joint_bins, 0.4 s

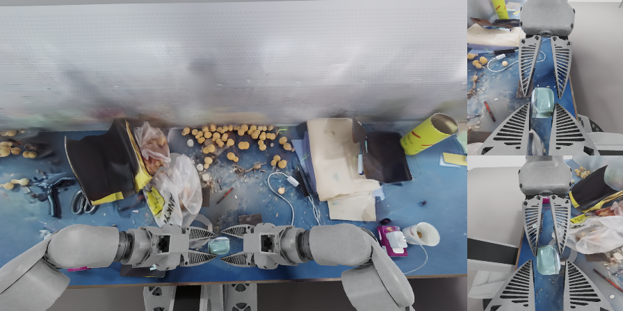R joints -62 -70 -24 -110 30 -25 71, 198 -148 137, 5 71 -70, 100 -7 1, 60. L joints 33 38 55 -114 -25 58 -54, 199 -105 136, 0 -67 -74, -100 0 0, 44. Base. Camera 174 -167 786, 43 -2 -90, -4 -100 0

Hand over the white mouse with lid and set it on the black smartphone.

132 118 118 130 138 136 124 138 129 130 128 128 128 127 128 79 128 128 128
